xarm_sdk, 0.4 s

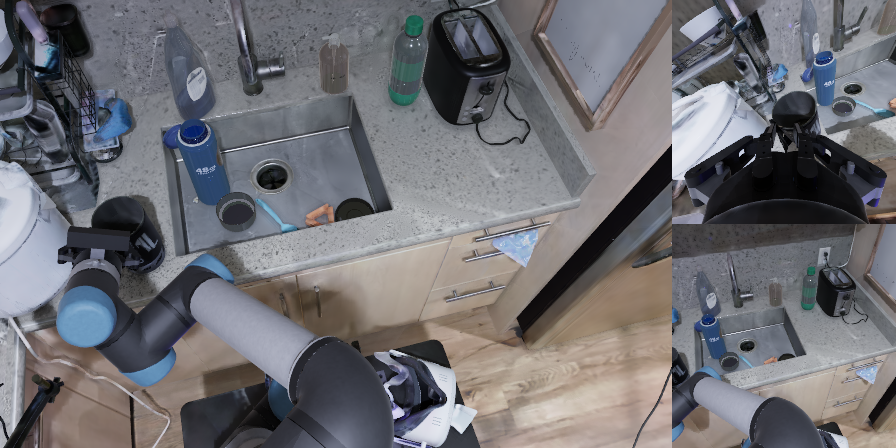R 353 287 369, 79 8 -61, -18 -91 -36, 29. Camera -204 -2 1251, 47 -14 -87, -28 -96 0
arm.set_servo_cartesian([353.2, 287.1, 369.4, -149.2, -45.0, -34.1])
arm.set_gripper_position(293)

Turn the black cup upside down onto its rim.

arm.set_servo_cartesian([341.9, 299.5, 370.5, -139.5, -55.8, -37.3])
arm.set_gripper_position(294)
